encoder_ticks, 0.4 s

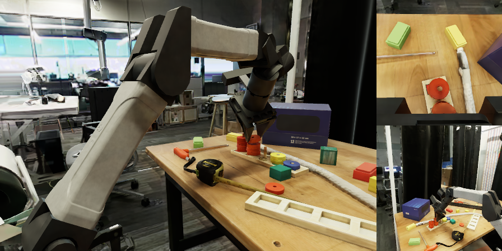R joints 6 130 127 -60 -33 -64, 516 116 64, 32 58 -74, 94 -27 19, 32. Camera 14 -326 234, 54 82 -20, 83 -55 -2
2118,3522,3492,1362,1669,1324,32

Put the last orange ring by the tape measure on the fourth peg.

2117,3517,3480,1377,1668,1324,18
